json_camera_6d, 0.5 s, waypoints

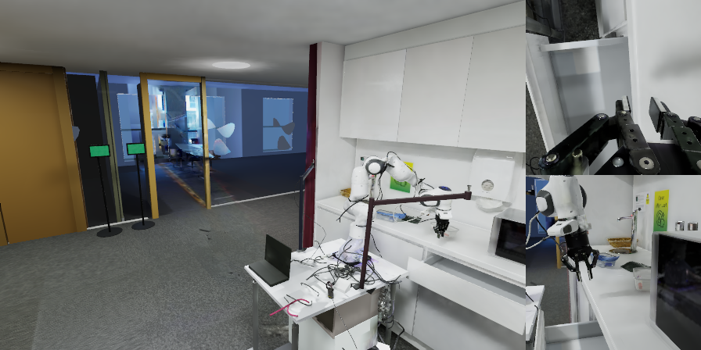R 1164 400 1810, 13 94 32, 88 -26 39, 28. Camera 862, 0 -98 -22
{"arm": {"position": [1.164, 0.400, 1.810], "rotation": [-0.448, -0.235, 0.863, 0.884, -0.259, 0.388], "gripper": 0.028}}

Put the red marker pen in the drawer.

{"arm": {"position": [1.303, 0.323, 1.977], "rotation": [-0.247, -0.206, 0.947, 0.934, 0.208, 0.289], "gripper": 0.028}}
